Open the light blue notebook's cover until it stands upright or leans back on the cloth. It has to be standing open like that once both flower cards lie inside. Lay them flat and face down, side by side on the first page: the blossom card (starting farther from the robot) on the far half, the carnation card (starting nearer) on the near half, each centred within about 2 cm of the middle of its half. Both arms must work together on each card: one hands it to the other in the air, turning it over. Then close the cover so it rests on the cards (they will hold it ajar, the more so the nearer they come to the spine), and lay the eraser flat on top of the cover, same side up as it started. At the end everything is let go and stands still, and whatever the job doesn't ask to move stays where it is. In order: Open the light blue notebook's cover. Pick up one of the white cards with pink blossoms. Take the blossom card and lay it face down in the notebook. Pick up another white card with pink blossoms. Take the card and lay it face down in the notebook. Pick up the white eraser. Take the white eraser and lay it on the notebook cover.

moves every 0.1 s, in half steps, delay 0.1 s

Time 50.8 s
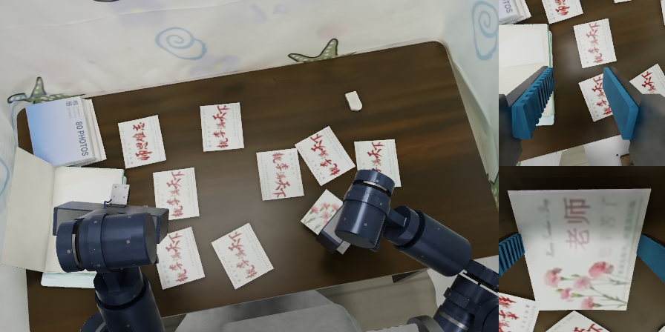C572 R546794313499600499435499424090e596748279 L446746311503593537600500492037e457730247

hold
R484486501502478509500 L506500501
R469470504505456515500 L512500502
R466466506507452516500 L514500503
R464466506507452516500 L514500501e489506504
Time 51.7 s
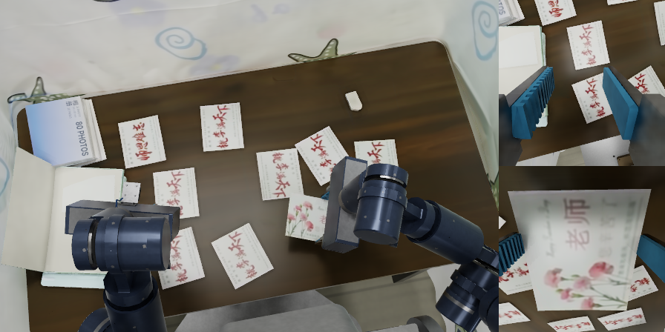C572 R533783315479598501487498401090e600745286 L451746311503593538600500492037e457731247

R450476507504474525500e500502498 L514500503
R446478508501478527500e497504493 L514500503
R438480507500486533500 L514500503e493502505
R436484507497494536500 L514500501e491504506
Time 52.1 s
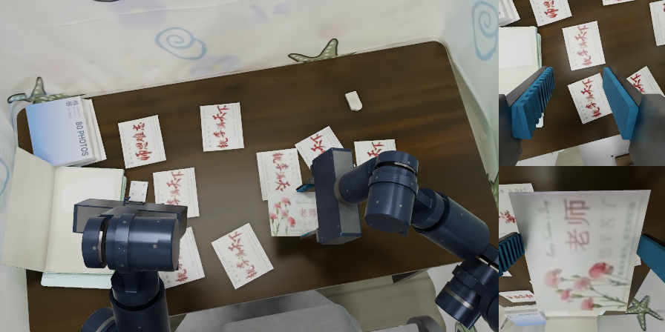C572 R524778316463593498506500400090e601745287 L453746312503593537600500492037e457730247

R431486508495500538500 L514500501
R427488509494504542500 L514500503
R425492511492510543500 L514498503
R421492510490514545500 L516498503
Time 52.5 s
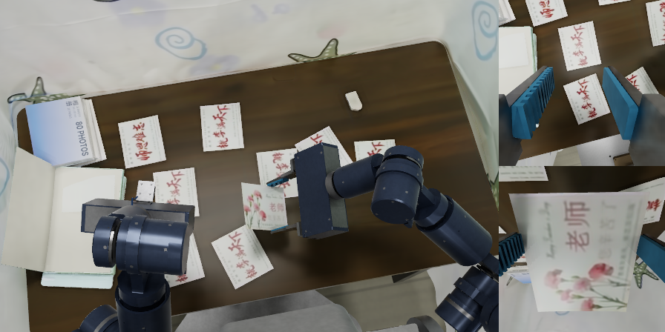C572 R507775319434575496506500400090e602748280 L457746312503593537600500492037e457731247

R419490510490512545500 L516500503
R421490510490512545500 L514500503
R421490510487514546500e463510448 L514500503e495500507
R419490510487514546500e453506455 L514500503e493502507
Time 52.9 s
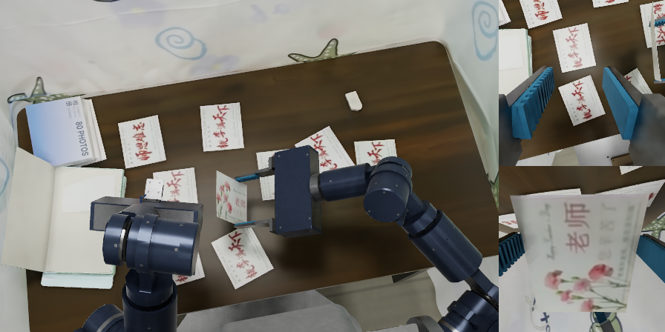C572 R489773321412548498499494400090e598752270 L460746313503593537600499492037e458730246

R419490508490512545500 L511504504
R421490510488512545500 L511508504
R421488512487514546500 L509520508
R418486514487514546500 L506530513
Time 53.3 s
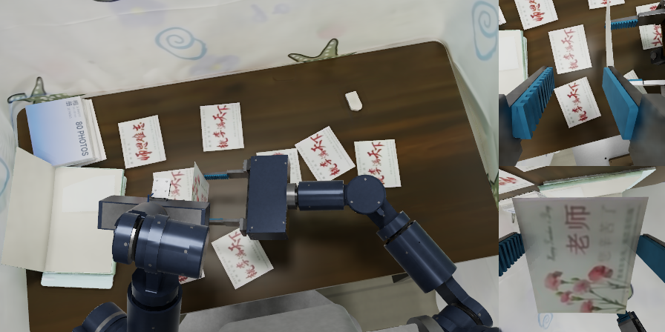C572 R474772323402520503495486401090e590752263 L462746313503593538600500493037e457730247

R454492508489508526500 L503538515
R486490501495502507500 L501544516
L501544516
Re512502510 L501544516
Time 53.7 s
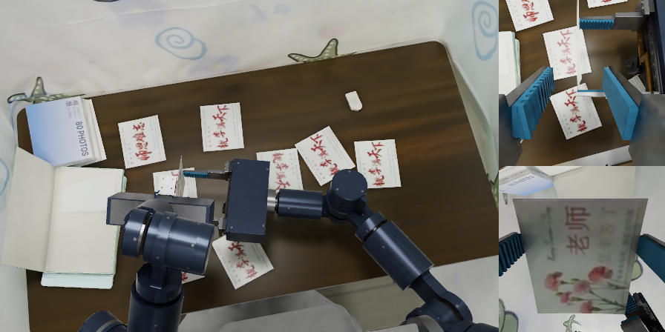C572 R464770324400500508492479402090e580749265 L464754317503592538600500492037e455733244

Re512502510 L500526510
L500506502
hold
hold
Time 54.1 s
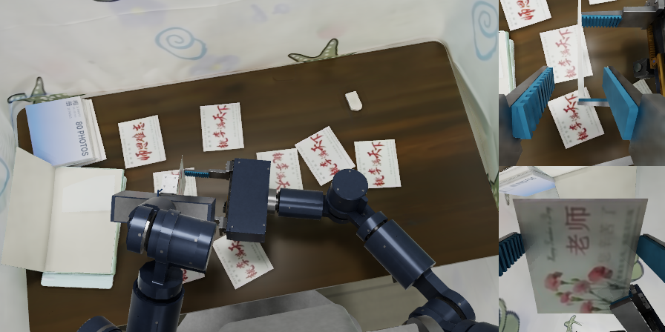C572 R464771324400500508492479402090e582749265 L464760319503593538600500492037e453735243

hold
hold
hold
hold
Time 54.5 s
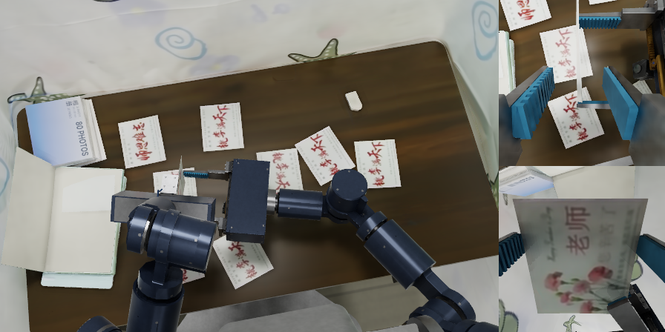C572 R464770324400500508492479402090e582749266 L464760319503593538600500492037e453735243

hold
L500500500500500500463
L500500500500500500463
L500500500500500500481
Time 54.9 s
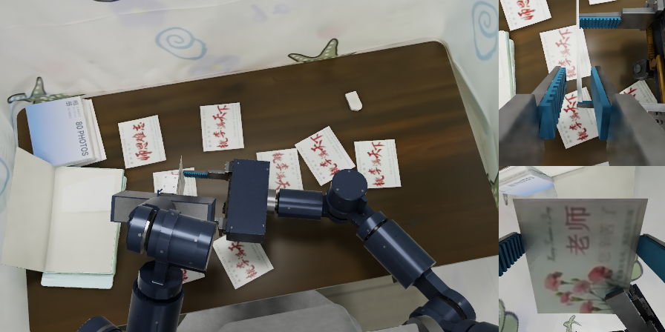C572 R464770324400500508492479402090e582749266 L464760319503593538600500492011e453735243

hold
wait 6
R502500500500500500514
R504500501
R541500497
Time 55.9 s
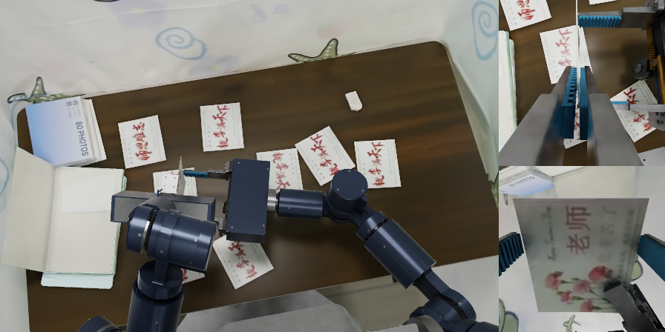C572 R464770324400500508492480402092e583750265 L464760319503593538600500492003e453735243

R580500494
R587506500503494482500
R582504509506490467500
R579506514511488451500 L459494480484518511498
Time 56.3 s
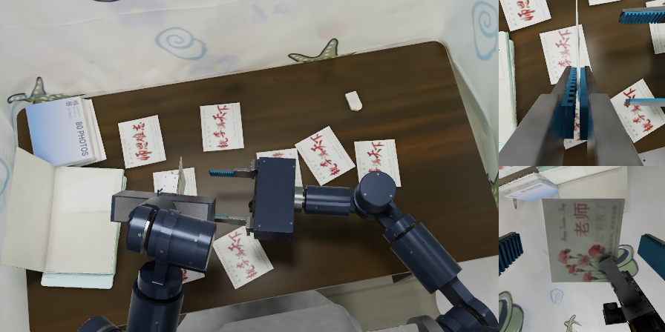C572 R477770324400505507493479402093e592753263 L464759319503593538600500492003e453735243

R576506518515486442500 L418486459470536521498
R577504524517484440500 L404480456467536524498
R577504526513486439500 L405482454467536524498e485478550
R577504534510494445500 L411486461471536527497e490482535
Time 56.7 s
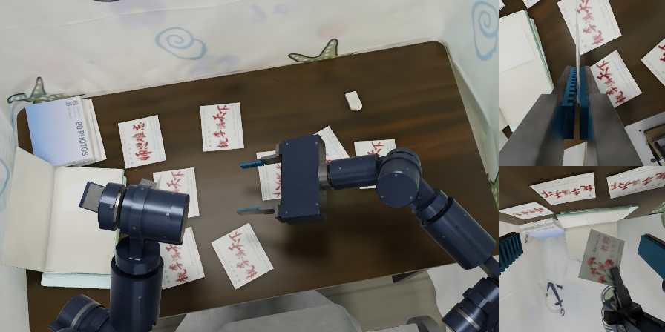C572 R495771328412548498497490401093e607749278 L447757311495598518593511466003e448733253

R572502540507500452500 L421496465472532529498
R573506546502508458495 L431504475477534535498
R572506552501516462495 L440510483483534538498
R571510558498526469495 L453520489488532543498
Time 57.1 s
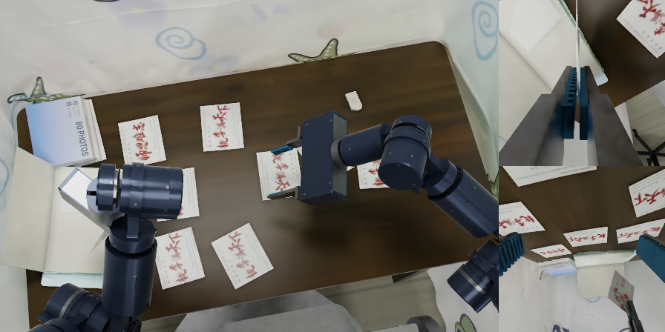C572 R511772336434575501491494401089e608742292 L432757305475597503576522440003e445732257

R568512561494532475495 L462526495494532544498e491530460
R567514567493540480495 L467530500496534546498e495534450
R568516573493546484495 L471534501496532546497
R568518573493550484495 L473534501496534546498
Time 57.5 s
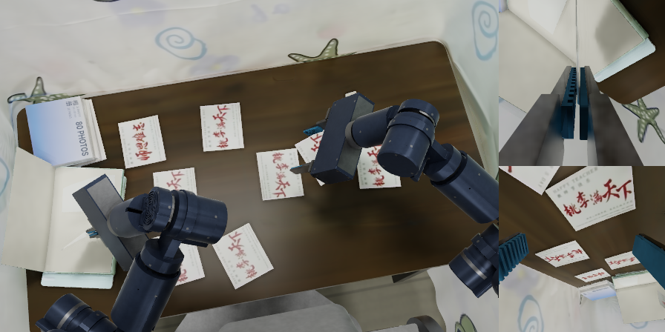C572 R525775350450586513463493407083e608738297 L424763304445583508549540422003e441739250

R566516575494550487495 L471532501496534546498
R566516573494550487495 L473530503496534544498e476532443
R566516573492550486495e477486516 L471530503496532544498e476530441
R566514575492550486495e472482521 L480536498498524534498
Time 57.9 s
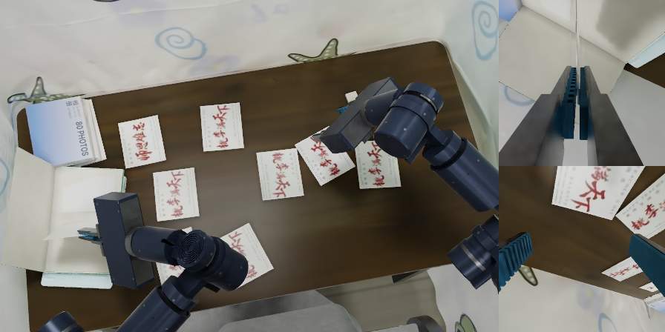C572 R541779367468591524430494429076e607735301 L417769305423560523512548413003e434746241

R566516573492552486495 L486536499498516520498
R566514575492552486495 L490538500498506510498
R566516573492550486495 L492538501
R537508541497526493495 L496520501
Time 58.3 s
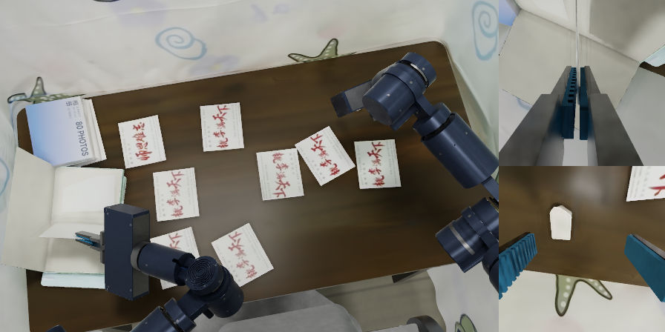C572 R556783382488596526407498463070e602730306 L414777305418549530496548413003e429749235

R506498511500504498495 L500506500
R500500500500500500495
R500500500500502500495
R500500500500500500495
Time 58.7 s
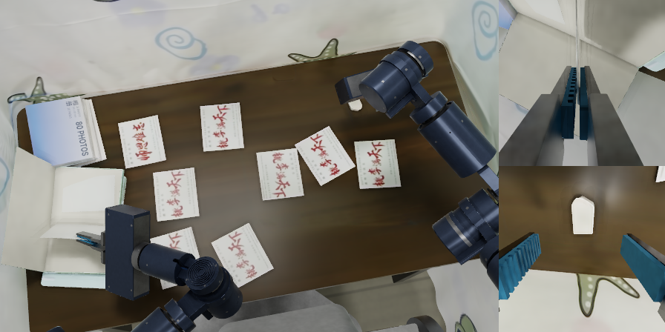C572 R558783386492596527405500469064e600727309 L414778305418549530496548412003e429749235

R500500500500500500495
hold
hold
hold
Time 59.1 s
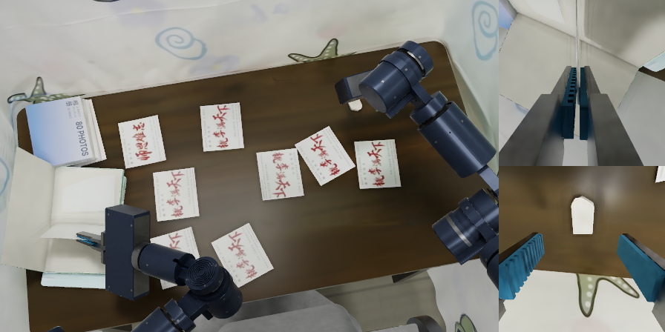C572 R558783386491596527405500469059e600727309 L414778305418549530496548412003e429749235

L499498504500500500524
L501496508500500500524
L500494510500502500511
L500494510
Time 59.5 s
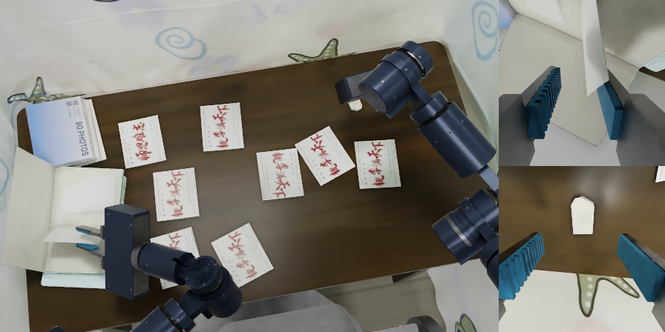C572 R558783386491596527405500469059e600727309 L414779305418549530496548412027e429749235

L500504498
L499516486
L499520482
L499518482
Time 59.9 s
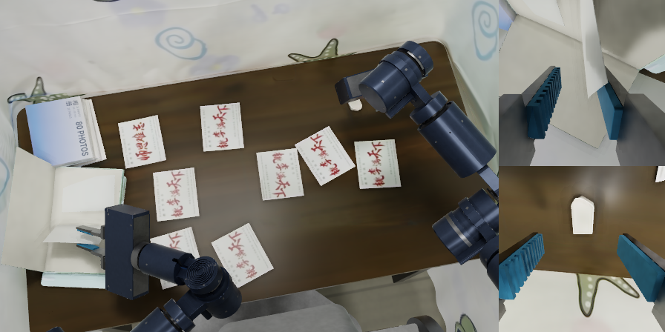C572 R558783386491596527405500469059e600727309 L414779305418549530496548412027e429749235

L499516484
L499518482
L500520480
L499518484
